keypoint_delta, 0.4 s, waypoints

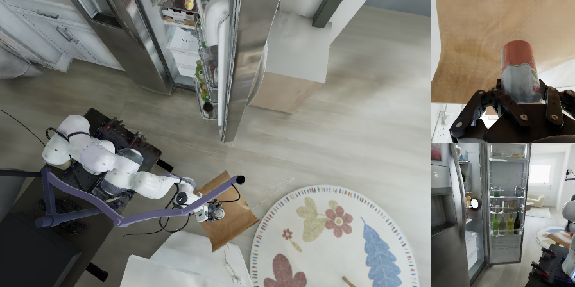R 31 1362 -157, 61 73 -32, 47 -1 88, 67. Camera 2054, 0 98 22, 100 0 0

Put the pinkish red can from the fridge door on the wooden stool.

R508499504525495533486496462
